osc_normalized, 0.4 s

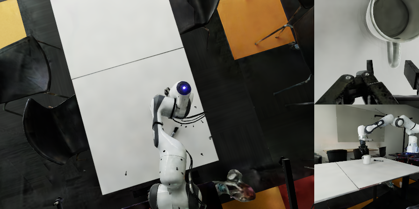R 723 -201 125, -4 16 -99, 97 24 -1, 47. Camera 613 -89 1557, 8 -2 -100, -31 -95 0

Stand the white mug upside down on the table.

[0.013, -0.002, -0.013, -0.005, -0.010, -0.011, -0.07]
